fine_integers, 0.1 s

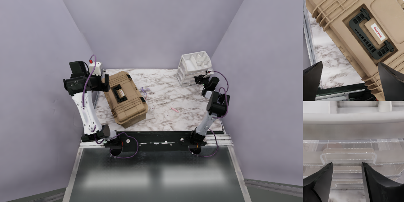R 532 -405 157, 97 24 -6, 24 -97 0, 45. L 269 339 371, 70 -12 -71, -17 -99 0, 86. Camera -173 42 953, 49 -2 -87, -2 -100 1
53204,-40487,15742,-21590,-2559,-20302,4456,26862,33881,37149,28359,-2406,11748,8631

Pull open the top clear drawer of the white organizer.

54611,-40067,16407,-21541,-2520,-20391,4558,26847,33874,37134,28365,-2401,11727,8700
